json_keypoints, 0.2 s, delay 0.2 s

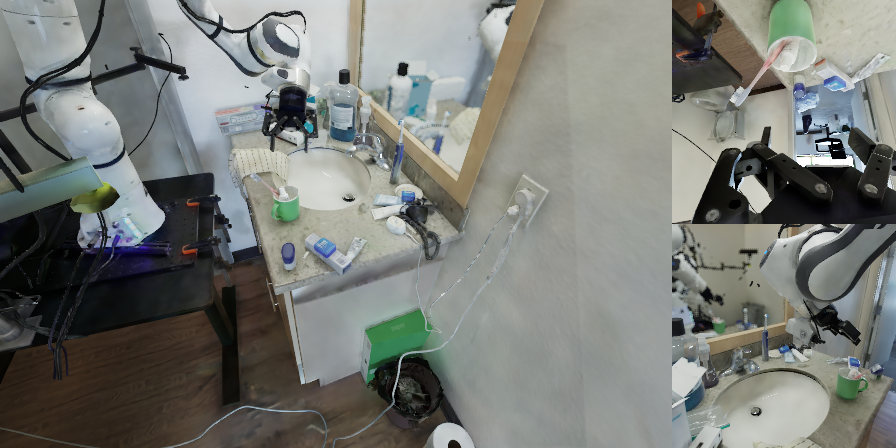R 457 -54 209, -25 -73 -64, 94 -33 0, 88. Camera 378 -809 658, 20 70 -69, 96 -26 1
{"arm": {"points": [487.8, 33.5, 285.3, 406.5, -36.4, 209.0, 508.4, -71.7, 209.0]}}

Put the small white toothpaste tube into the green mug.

{"done": true}
